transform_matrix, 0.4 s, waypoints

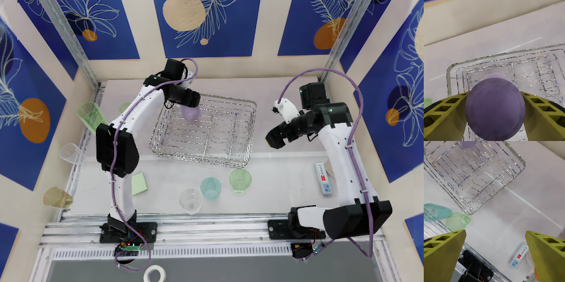R 266 -238 250, 38 29 -88, 60 -80 -1, 92. L 482 92 185, 51 -26 -82, -39 -92 5, 68. Camera -191 -7 950, 52 0 -85, -2 -100 -1
right matrix: 0.706 0.595 0.383 0.266 0.518 -0.804 0.292 -0.238 0.482 -0.008 -0.876 0.250; gripper: 0.092
left matrix: 0.766 -0.393 0.509 0.482 -0.299 -0.918 -0.260 0.092 0.570 0.047 -0.820 0.185; gripper: 0.068

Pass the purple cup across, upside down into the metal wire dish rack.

right matrix: 0.713 0.626 0.315 0.249 0.569 -0.780 0.261 -0.241 0.409 -0.007 -0.912 0.234; gripper: 0.093
left matrix: 0.805 -0.395 0.442 0.473 -0.337 -0.918 -0.207 0.100 0.488 0.018 -0.872 0.131; gripper: 0.028
